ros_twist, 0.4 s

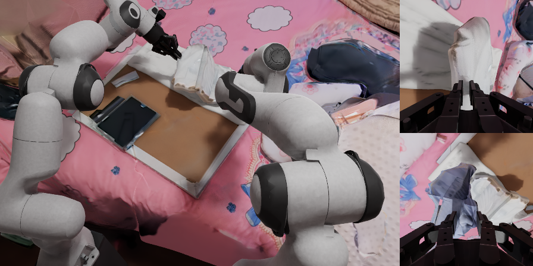R 638 -77 292, 47 27 -84, -50 87 0, 30. L 765 217 163, 4 -67 -75, 4 -74 67, 10. Camera -153 -170 1235, 49 15 -86, 30 -95 0

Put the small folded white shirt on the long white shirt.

right_twist: {linear: {x: 0.049, y: 0.055, z: -0.036}, angular: {x: 0.01, y: -0.04, z: 0.00}}
right_gripper: {position: 0.000}
left_twist: {linear: {x: -0.008, y: 0.102, z: -0.099}, angular: {x: 0.18, y: 0.02, z: 0.00}}
left_gripper: {position: 0.000}
